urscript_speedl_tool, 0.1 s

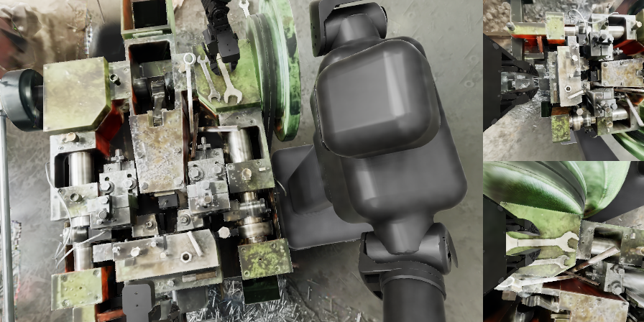R -54 896 520, 7 98 -20, -95 0 -31, 34. L -170 772 -154, -1 98 21, 100 0 7, 26. Camera 913, 0 97 24, 100 0 0

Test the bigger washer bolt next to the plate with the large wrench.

speedl(in_tool([0.000, 0.000, 0.000, 0.00, 0.00, 0.00]), a=5) # right
rq_move(172) # right
speedl(in_tool([0.000, 0.000, 0.000, 0.00, 0.00, 0.00]), a=5) # left
rq_move(185) # left
